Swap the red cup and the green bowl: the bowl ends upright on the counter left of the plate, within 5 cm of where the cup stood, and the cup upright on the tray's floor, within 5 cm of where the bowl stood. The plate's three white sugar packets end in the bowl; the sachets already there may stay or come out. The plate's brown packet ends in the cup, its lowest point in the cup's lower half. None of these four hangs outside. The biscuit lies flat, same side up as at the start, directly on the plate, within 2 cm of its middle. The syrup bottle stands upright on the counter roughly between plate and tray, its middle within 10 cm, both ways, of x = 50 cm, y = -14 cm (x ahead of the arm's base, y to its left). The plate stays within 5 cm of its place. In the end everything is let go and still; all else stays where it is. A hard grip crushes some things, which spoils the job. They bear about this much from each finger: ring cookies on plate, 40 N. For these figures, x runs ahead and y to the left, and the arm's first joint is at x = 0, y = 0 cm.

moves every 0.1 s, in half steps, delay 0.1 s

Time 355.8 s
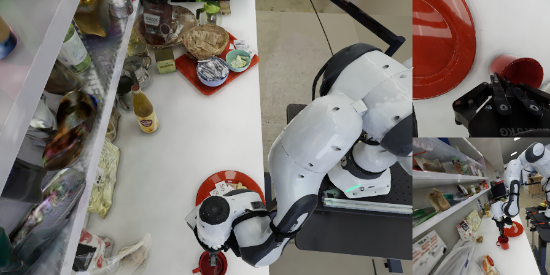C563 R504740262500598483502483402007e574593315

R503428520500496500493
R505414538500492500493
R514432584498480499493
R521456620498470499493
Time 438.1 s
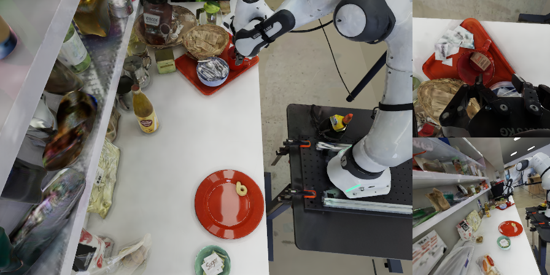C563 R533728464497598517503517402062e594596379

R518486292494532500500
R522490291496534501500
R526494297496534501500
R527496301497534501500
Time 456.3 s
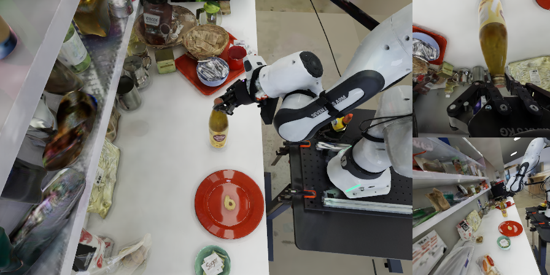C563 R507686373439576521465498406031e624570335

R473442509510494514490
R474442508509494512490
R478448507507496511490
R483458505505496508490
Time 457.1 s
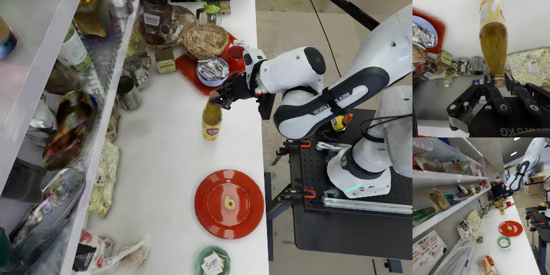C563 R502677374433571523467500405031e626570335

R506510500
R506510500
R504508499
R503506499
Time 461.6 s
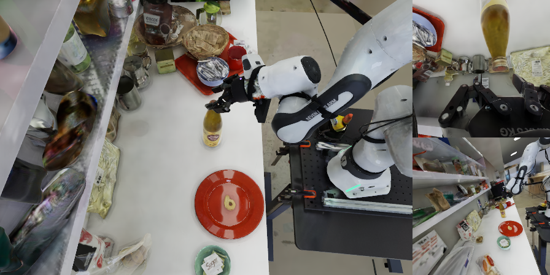C563 R501681376430567525466501406068e619571337

R569440467494496487500
R569456474494496487500
R564476481496498488500
R554510485497498486500
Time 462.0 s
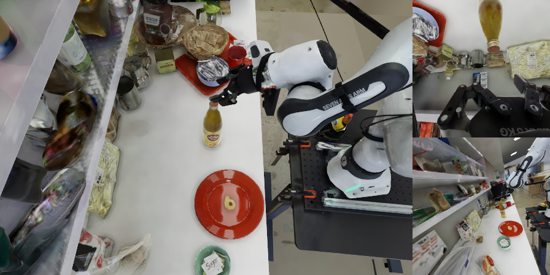C563 R504667373430567524467500406070e635570331

R545534488495500485500
R536550489495500485500
R529554491495500485500
R526554492495500485500
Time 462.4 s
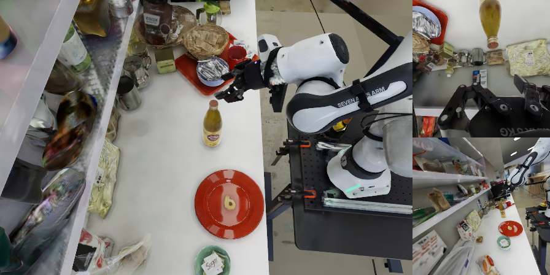C563 R507662373429567524468500405070e643571327

R524552492495500485500
R521544495496500488500
R512530496498500493500
R504516499
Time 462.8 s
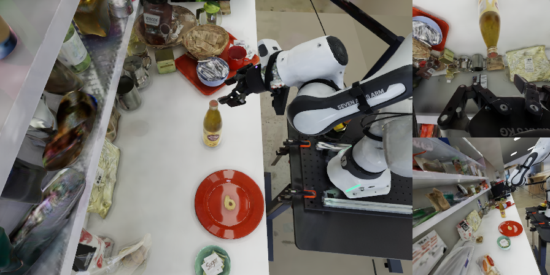C563 R510667372433570523468500405070e643571327

R500508500
R495502502
R495500502
R495498502
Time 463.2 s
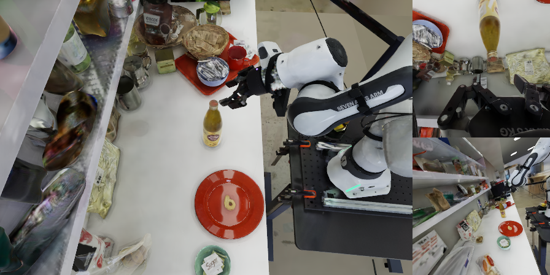C563 R511670371434572522468500405070e642570327

R495496502
R495496502
R495496502
R495496502
R495498502
R497498501
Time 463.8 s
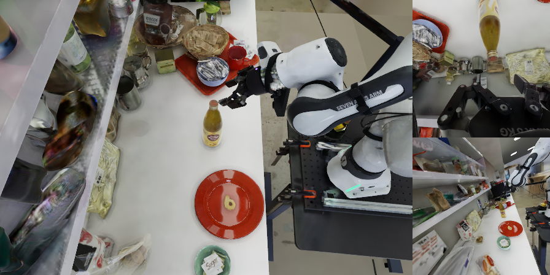C563 R510669371434572522468500405070e642570327

hold
hold
hold
hold
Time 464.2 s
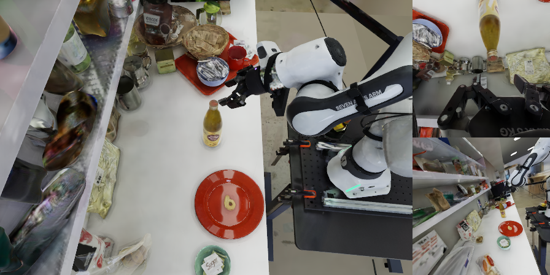C563 R510669371434572522468500405070e642570327

hold
hold
hold
hold
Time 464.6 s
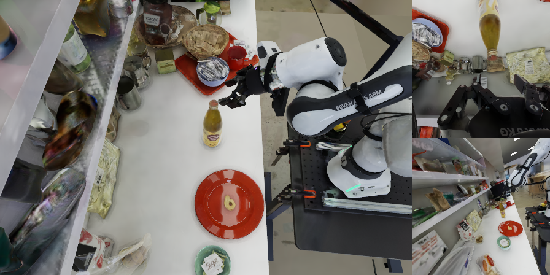C563 R510669372434571523468500405070e642570327

hold
hold
hold
hold
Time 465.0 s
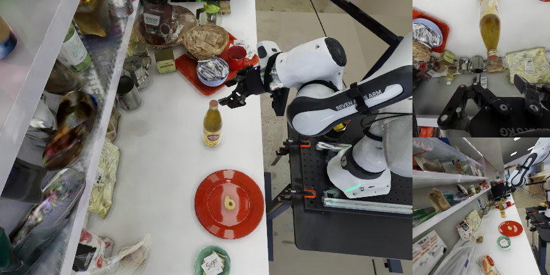C563 R510669372434571523468500405070e642570327

done
